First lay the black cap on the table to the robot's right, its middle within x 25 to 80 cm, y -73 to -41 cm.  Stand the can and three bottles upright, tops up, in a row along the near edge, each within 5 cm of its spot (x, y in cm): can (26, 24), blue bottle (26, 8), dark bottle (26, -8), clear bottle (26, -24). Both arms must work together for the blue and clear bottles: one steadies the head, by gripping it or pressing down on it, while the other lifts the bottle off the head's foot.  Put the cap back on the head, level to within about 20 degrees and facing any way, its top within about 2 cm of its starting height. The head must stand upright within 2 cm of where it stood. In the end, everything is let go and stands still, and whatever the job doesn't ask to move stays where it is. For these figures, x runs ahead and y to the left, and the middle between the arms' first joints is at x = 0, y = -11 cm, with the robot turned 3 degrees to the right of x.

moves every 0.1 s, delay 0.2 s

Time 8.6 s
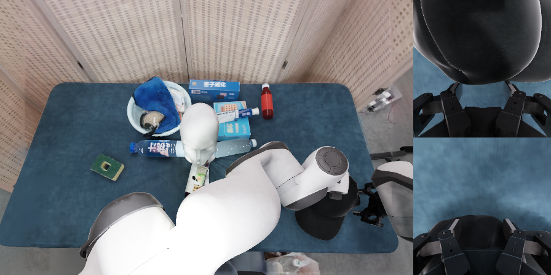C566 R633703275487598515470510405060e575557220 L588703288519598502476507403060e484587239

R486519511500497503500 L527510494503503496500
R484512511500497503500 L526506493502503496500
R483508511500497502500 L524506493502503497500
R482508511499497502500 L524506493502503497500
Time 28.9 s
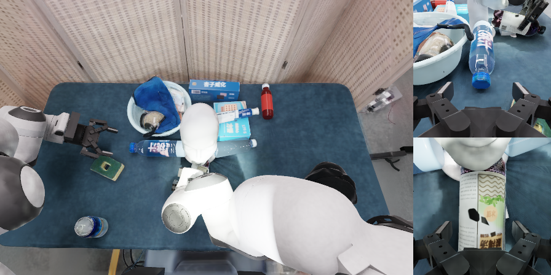C566 R493708293509591541598499479085e544562231 L416697328583556498498500400085e412582256

hold
hold
hold
hold
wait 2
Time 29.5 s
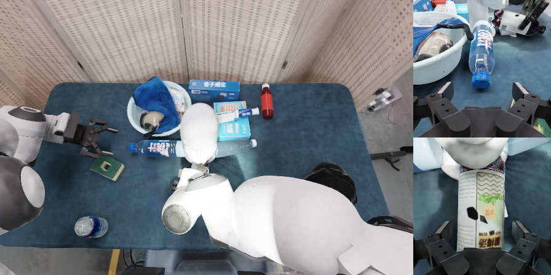C566 R493708292509591541598499479085e544562231 L416697328582557498498500400085e412582256

hold
R499500501500500500460
R499500501500500500460
R499500501500500500460
R499500501500500500460
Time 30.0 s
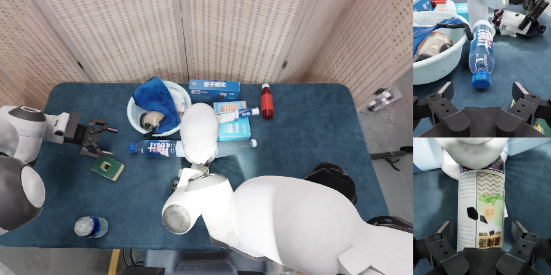C566 R493708292509591541598499479068e544562231 L416697328582557498498500400085e412582256

R500501500500500500460
R500501500500500500460
R500501500500500500460
R500501500500500500460
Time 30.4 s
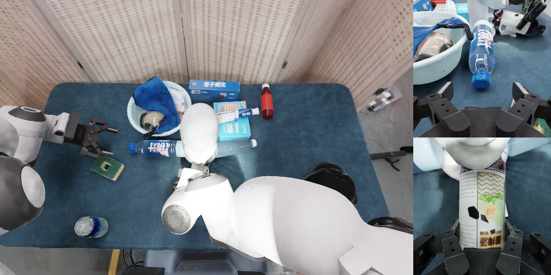C566 R493708292509591541598500479055e544562231 L416697328582557498498500400085e412582256

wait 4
R499499494
R497497488
R495495478
R493494469
R492491459
